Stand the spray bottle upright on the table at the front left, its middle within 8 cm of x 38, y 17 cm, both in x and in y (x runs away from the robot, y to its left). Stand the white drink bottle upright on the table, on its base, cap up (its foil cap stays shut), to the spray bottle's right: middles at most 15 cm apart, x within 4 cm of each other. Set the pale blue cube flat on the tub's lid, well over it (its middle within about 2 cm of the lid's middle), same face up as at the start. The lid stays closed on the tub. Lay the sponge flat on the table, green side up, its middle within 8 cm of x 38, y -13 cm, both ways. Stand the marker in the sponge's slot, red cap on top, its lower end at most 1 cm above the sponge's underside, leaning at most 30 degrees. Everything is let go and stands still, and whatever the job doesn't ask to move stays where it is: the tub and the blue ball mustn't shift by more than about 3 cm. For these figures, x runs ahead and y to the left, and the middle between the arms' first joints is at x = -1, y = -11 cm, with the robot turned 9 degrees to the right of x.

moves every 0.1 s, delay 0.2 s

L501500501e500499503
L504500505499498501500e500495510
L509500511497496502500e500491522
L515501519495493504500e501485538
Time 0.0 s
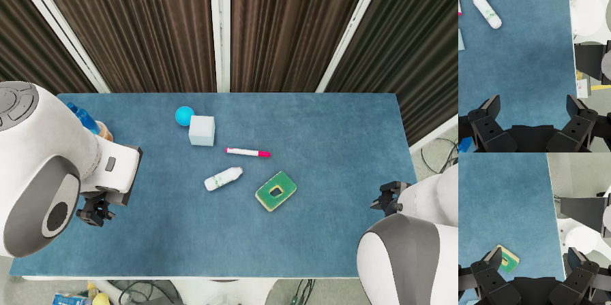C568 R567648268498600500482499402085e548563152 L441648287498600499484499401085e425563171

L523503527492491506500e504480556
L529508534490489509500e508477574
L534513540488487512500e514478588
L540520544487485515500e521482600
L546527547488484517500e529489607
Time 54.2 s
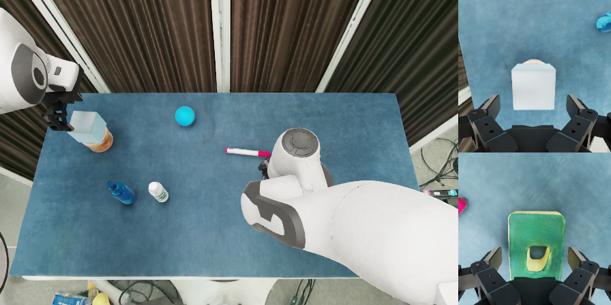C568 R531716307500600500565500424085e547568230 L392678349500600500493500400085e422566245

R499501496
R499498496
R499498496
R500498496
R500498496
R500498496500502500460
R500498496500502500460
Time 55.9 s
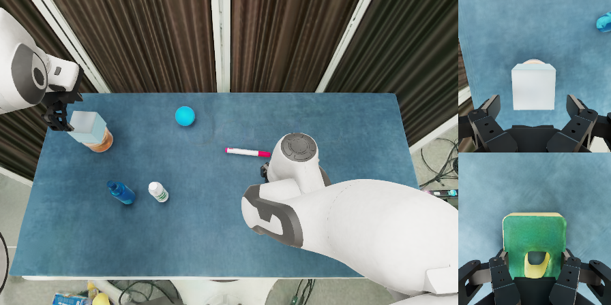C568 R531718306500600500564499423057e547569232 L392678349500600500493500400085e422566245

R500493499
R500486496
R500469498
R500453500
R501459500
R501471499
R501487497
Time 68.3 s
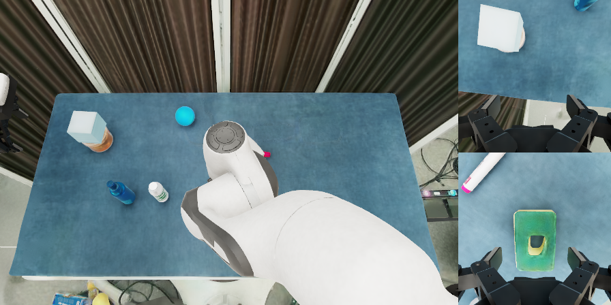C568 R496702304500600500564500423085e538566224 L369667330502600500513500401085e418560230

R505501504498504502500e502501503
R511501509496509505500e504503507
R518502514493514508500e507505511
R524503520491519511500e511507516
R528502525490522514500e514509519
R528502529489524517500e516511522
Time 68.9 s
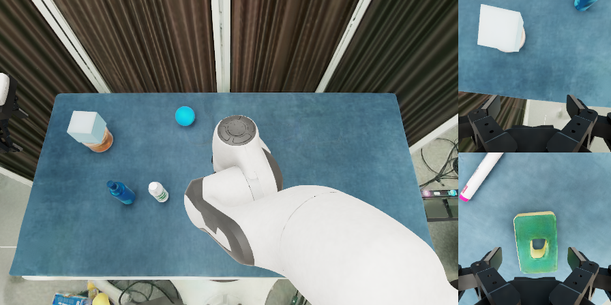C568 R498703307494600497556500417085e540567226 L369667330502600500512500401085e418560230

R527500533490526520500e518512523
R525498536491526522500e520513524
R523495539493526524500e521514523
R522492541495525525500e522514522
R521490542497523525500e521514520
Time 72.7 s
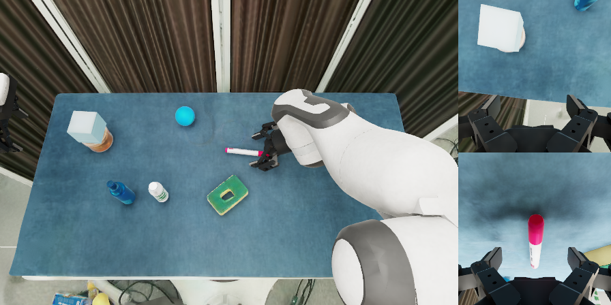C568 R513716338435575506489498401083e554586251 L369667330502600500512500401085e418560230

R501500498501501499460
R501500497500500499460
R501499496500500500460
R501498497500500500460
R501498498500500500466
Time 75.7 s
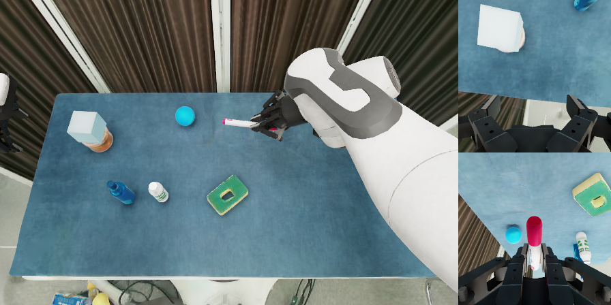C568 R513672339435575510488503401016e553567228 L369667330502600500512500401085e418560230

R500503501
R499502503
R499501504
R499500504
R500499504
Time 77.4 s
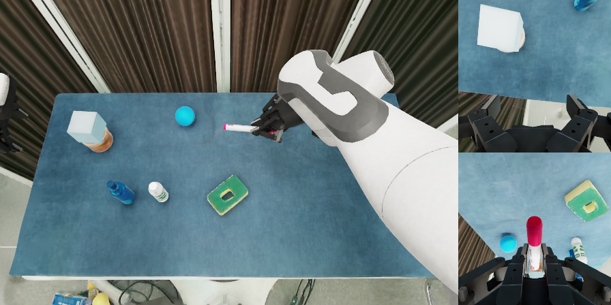C568 R513675337441581505488497401016e552567229 L369667330502600500512500401085e418560230

R488503476499506474490
R491503473499506474490
R493503472498506475490
R494504473498506475490
R494504474498506476490
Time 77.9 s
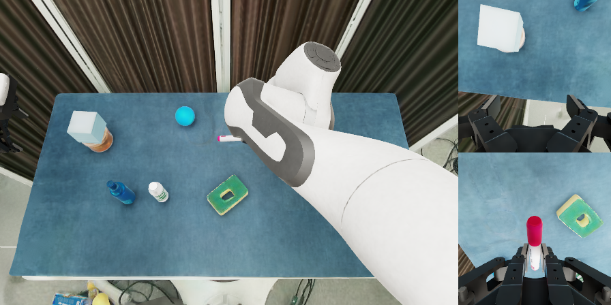C568 R507678332470595502484497401016e545566226 L369667330502600500512500401085e418560230

R493505473497505476490
R492504472495505476490
R491503474495505476490
R490503478494505476490
R488505482494505476490
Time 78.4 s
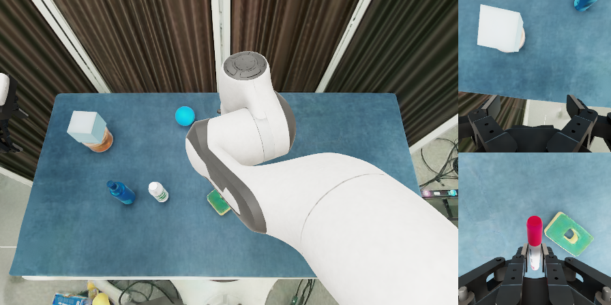C568 R504681323504600498477499403016e539566224 L369667330502600500512500401085e418560230

R488508484493505476490
R487510485493505476490
R486511486493504476490
R485511486492504476490
R485511486492504476490
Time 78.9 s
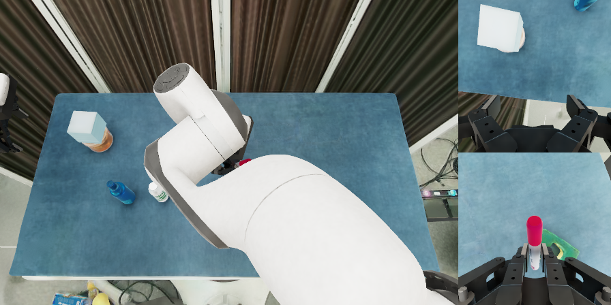C568 R501681314535593488470499404016e531569227 L369667330502600500512500401085e418560230

R486510488492504478490
R488509493493503483490
R489508495494502486490
R491506496495502489490
R492505496495502490490
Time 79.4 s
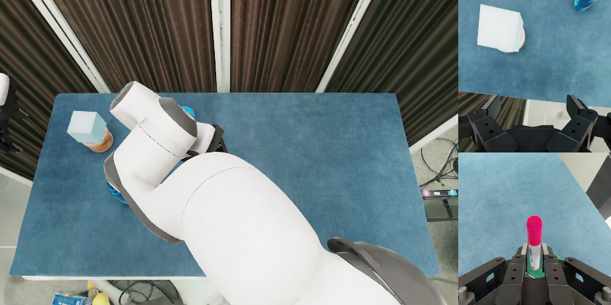C568 R497684307559578479466500406016e520579233 L369667330502600500512500401085e418560230

R491504495495502491490
R492504496496501494490
R493504495496500494490
R494504494496500494490
R495503495497500496490
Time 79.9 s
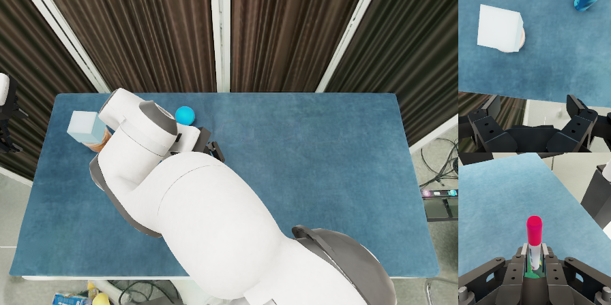C568 R495685305568568474463501407016e514586237 L369667330502600500512500401085e418560230

R495504497497500498490
R497503498
R498502499
R498502498
R497502498
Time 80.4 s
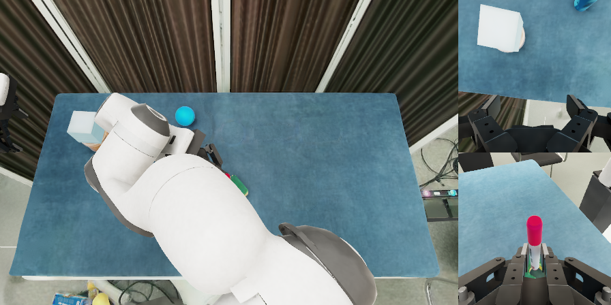C568 R495686304571564472462502407016e511589238 L369667330502600500512500401085e418560230

R497502498
R498502498
R498501498
R499501498
R499500498
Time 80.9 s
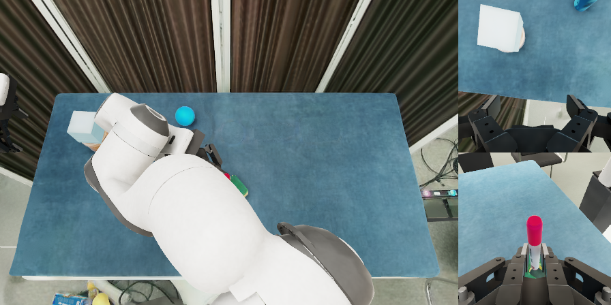C568 R494686304572564472462501407016e511590238 L369667330502600500512500401085e418560230

R499500498
R499500498
R499500498
hold
hold
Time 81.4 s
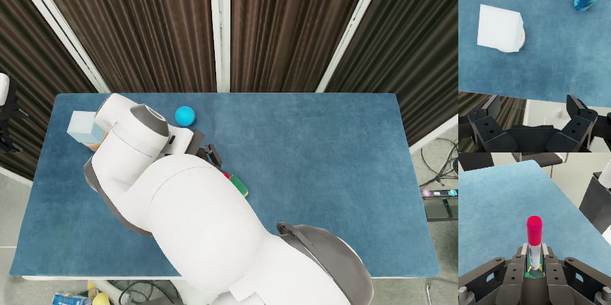C568 R494686304572564472463500407016e511590238 L369667330502600500512500401085e418560230

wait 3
R499504503
R497509506
R497516506
R498523506
R499527505
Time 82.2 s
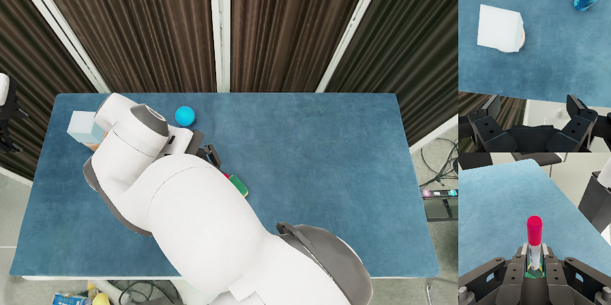C568 R494687304571564471463499407016e511590238 L369667330502600500512500401085e418560230

R499527505
R499523505
R499519506
R498516506
R498515506503501501490
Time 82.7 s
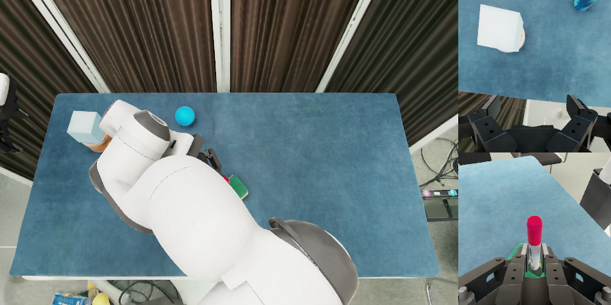C568 R494693304572563470463498407016e509594240 L369667330502600500512500401085e418560230

R498514505503501501490
R499514503503501501490
R501513500503501501490
R501512499503501501490
R502510499503501501490
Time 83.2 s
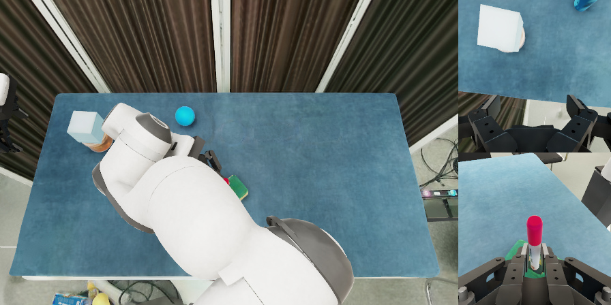C568 R494696304572563470464498407016e508596241 L369667330502600500512500401085e418560230

R502509499503501501490
R502508499503501501490
R502507499503501501490
R502507499503501501490
R503506499
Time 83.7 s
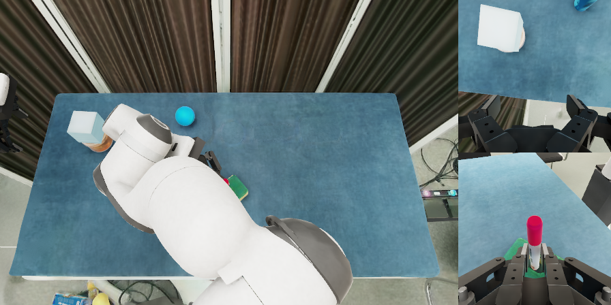C568 R493698304572563471464498407016e508596241 L369667330502600500512500401085e418560230

R502503499
hold
hold
hold
hold
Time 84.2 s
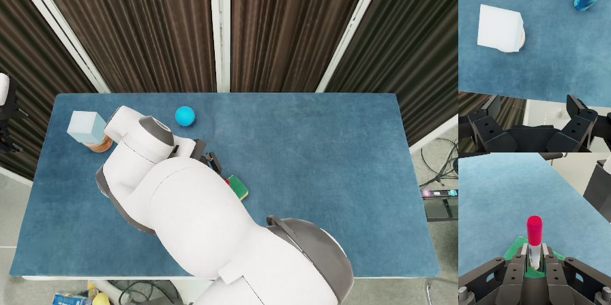C568 R494699304571564471463500407016e508596241 L369667330502600500512500401085e418560230

hold
hold
hold
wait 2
R500500499500500499534
R500500499500500499534
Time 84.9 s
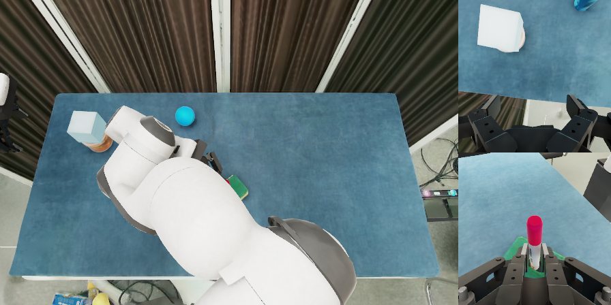C568 R494699304571565472463500407016e509595241 L369667330502600500512500401085e418560230

R500500500500500499534
R499499501500500500525
R498498502500500500516
R498498502500500500507
R498498502
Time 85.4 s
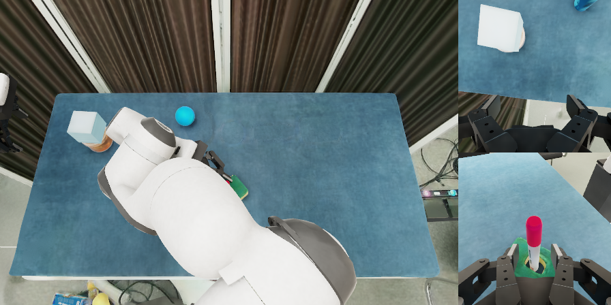C568 R494700303571564471463500407046e509595241 L369667330502600500512500401085e418560230

R498498502
R498498502
R499498502
R499499501
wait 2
R498494499
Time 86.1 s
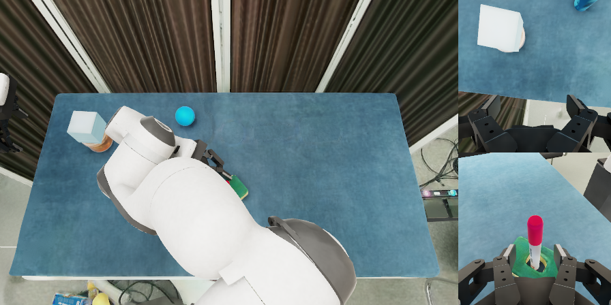C568 R494699304571565472463500407050e509595241 L369667330502600500512500401085e418560230

R495488499
R488475502
R480464504
R475456506499499500535
R471452508499499500535
R470452510498498500532
R470454513498499501523
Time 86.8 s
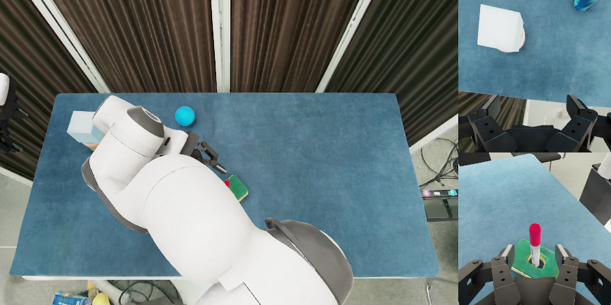C568 R489689306571564471462501408058e508595240 L369667330502600500512500401085e418560230

R478471511498499501514
R486488509498499500505
R494501505497499499500
R498506503497499499500
R499506502497498499500
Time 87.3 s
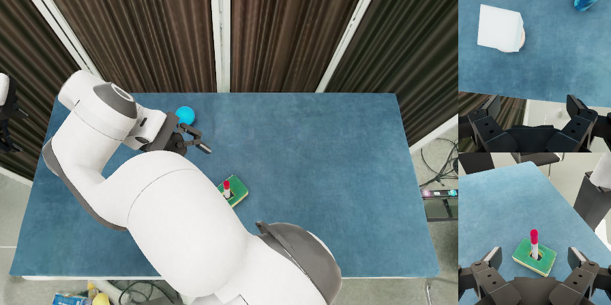C568 R481674308570566472461502408085e506597240 L369667330502600500512500401085e418560230

R499503502
hold
hold
hold
hold
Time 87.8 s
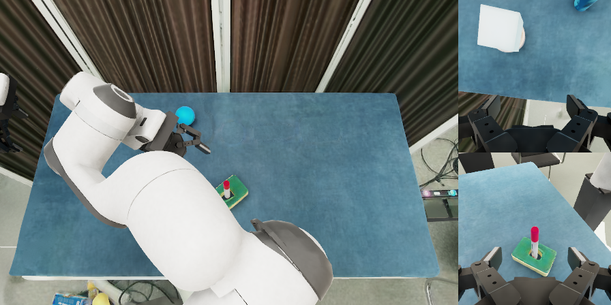C568 R481676309571564471463500407085e504600241 L369667330502600500512500401085e418560230

hold
hold
hold
hold
hold
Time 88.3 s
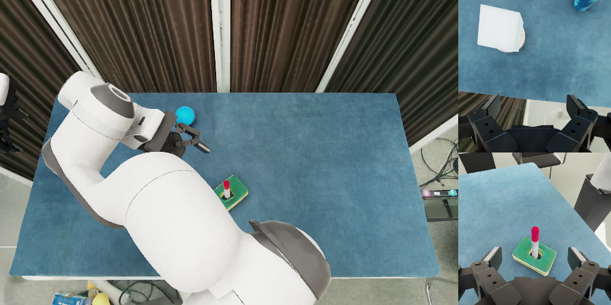C568 R480676309571564472463500407085e504601241 L369667330502600500512500401085e418560230

hold
hold
hold
hold
hold
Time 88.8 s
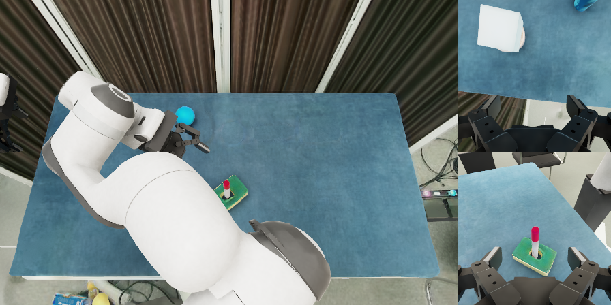C568 R480676309571564471463500407085e504601241 L369667330502600500512500401085e418560230

hold
hold
hold
hold
hold
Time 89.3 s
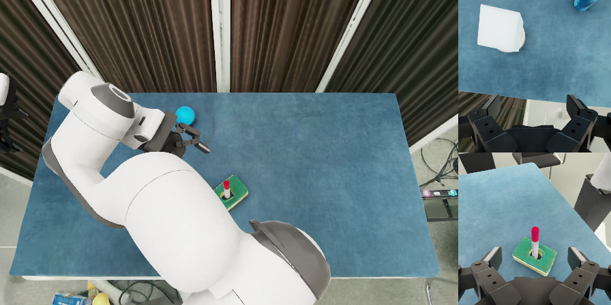C568 R480676309571564471463500407085e504601241 L369667330502600500512500401085e418560230

done
